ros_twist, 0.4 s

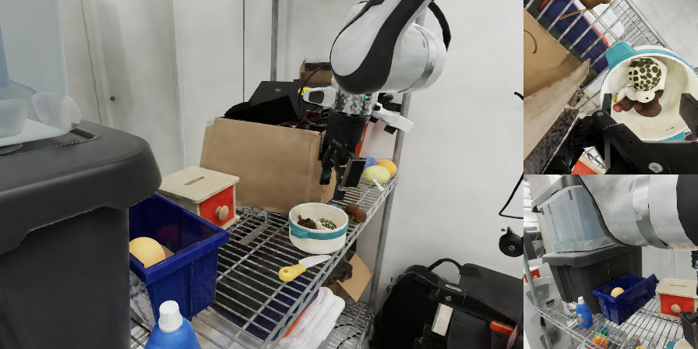R 606 -253 115, 12 0 -99, -77 63 -9, 66. Camera 351 325 377, 57 -74 -35, -79 -61 2

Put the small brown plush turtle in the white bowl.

twist: {linear: {x: -0.036, y: -0.170, z: -0.027}, angular: {x: 0.20, y: -0.02, z: -0.99}}
gripper: {position: 0.066}
